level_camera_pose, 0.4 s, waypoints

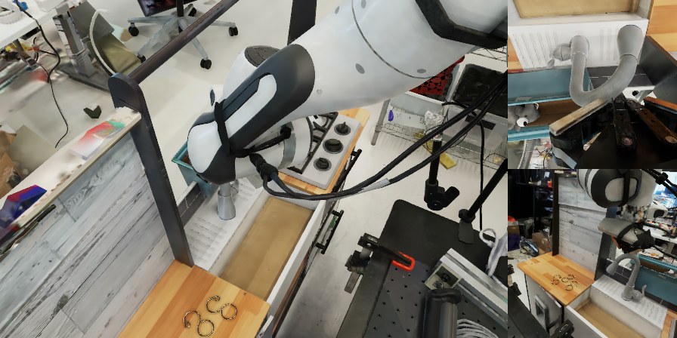R -90 637 521, -32 94 13, -49 -5 -87, 0. Camera 834, 0 76 65, 100 0 0
R478659380468594513451495413000

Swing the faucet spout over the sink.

R490653380468594511453494412000
